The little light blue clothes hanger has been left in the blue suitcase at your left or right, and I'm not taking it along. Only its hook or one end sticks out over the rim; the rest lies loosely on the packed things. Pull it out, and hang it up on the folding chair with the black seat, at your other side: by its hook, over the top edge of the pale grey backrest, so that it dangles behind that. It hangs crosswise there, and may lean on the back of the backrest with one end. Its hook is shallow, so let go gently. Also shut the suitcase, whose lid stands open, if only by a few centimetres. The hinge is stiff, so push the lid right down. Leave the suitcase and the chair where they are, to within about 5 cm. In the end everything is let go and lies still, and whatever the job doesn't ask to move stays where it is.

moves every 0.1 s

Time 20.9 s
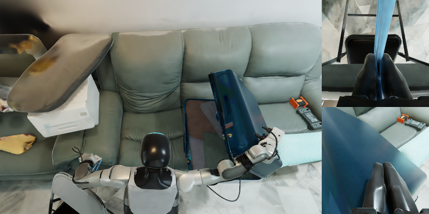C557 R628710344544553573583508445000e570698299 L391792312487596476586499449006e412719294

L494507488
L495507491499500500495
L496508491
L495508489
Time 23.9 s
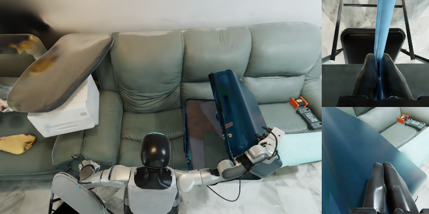C557 R628710344544553573583507445000e570698299 L386803304483594470586499449006e416728296

L500500500500500500495
L500500500500500500495
L502501501
hold
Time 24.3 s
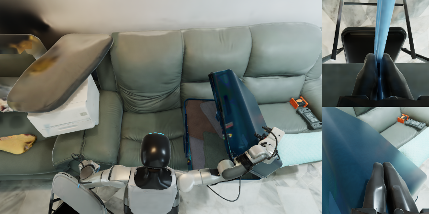C557 R628710344544553573583507445000e570698299 L386803304483594470586499449006e416728296

hold
hold
L501501501500500499514
L501501501500500499510
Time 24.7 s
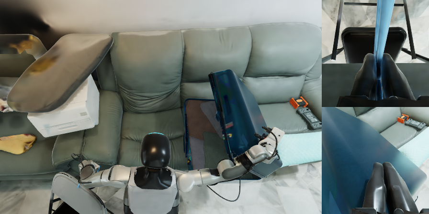C557 R628710344544553573583507445000e570698299 L386803304483594470586499449012e416728296

L502500500500500500506
hold
hold
hold
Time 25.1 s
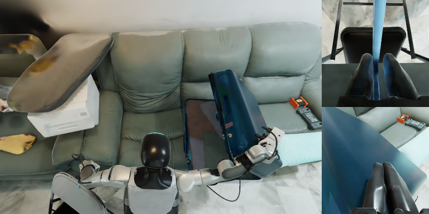C557 R628710344544553573583507445000e570698299 L386803304483594469586499449016e416728296

L498499501501500500527
L499500501501500500527
L499500501500500500516
hold
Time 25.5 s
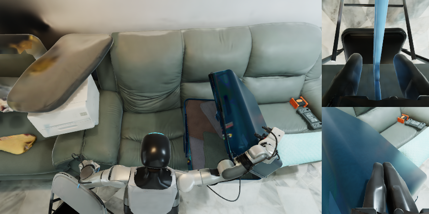C557 R628710344544553573583507445000e570698299 L386803304483594470586499449042e416728296

hold
hold
hold
L502494501
L503488505
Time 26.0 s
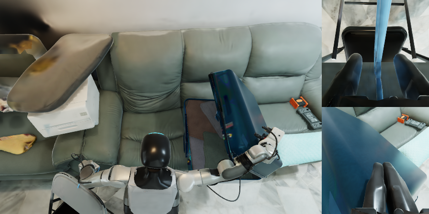C557 R628710344544553573583507445000e570698299 L385802304482593469586500449042e416727296

L507480510
L511476516
L514473519
L516473522
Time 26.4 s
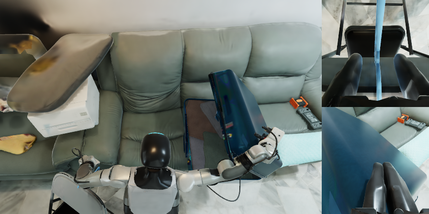C557 R628710344544553573583507445000e570698299 L388793309481593469586500448042e413721296

L514476520
L513480518
L508488512
L505494507
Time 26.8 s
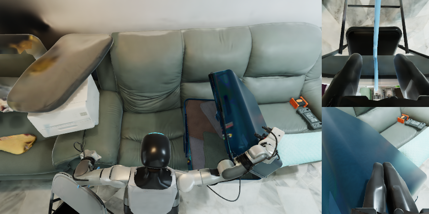C557 R628710344544553573583507445000e570698299 L391787313482593469586499449042e412718297

L502498504
L501499505
L501499505
L501499504
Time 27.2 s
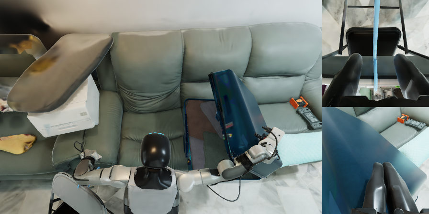C557 R628710344544553573583507445000e570698299 L392787314482593469586499449042e412718298

L501499502
L500499502
hold
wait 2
R496507500
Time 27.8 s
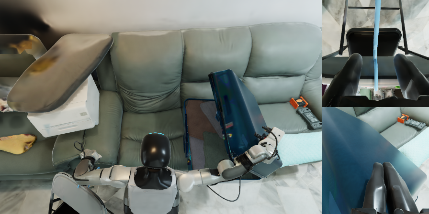C557 R629710343545552572583507444000e570699297 L392787314482594470586500449042e412718298

R492514499
R481520503499496501500
R473521509499492500500
R470525507498490498500
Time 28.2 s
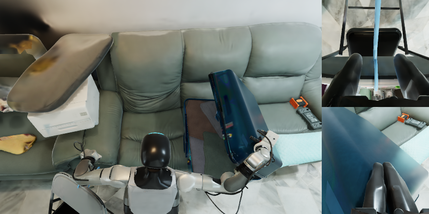C557 R625715342546550574584504445000e572705287 L392787314482594469586500449042e412718298

R467528504497488497500
R458533504495484498500
R455536503492482497500
R456536500491481495500
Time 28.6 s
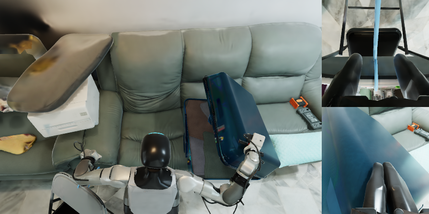C557 R613721344536546581592496461000e571713277 L392787314482594470586500449042e412718298

R459535497492482494500
R461536495492482494500
R463537495492482493500
R467536494492482492500
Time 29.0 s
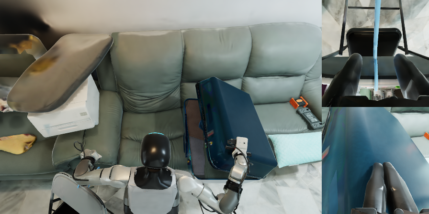C557 R598731345520547586598486485000e567718269 L392787314482594469586500449042e412718298

R469537493492483491500
R472538492493484491500
R473538492493484491500
R475539492493484490500
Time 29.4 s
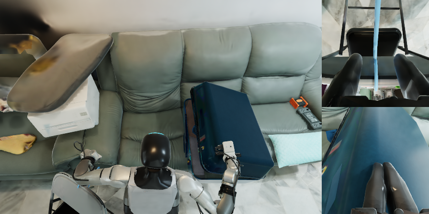C557 R586742344506549587596475508000e563722264 L392787314482594469586500449042e412718298

R477539492493484490500
R480538492494485490500
R482536492494486491500
R485530493495488492500
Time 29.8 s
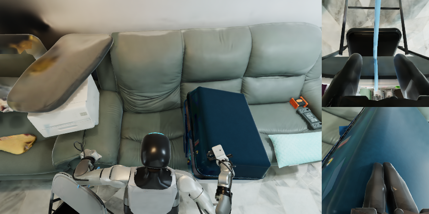C557 R577754343495553585590465527000e561724262 L392787314482594469586500449042e412718298

R489526493495490493500
R494520494496493495500
R496516495497495496500
R500510495498498498500
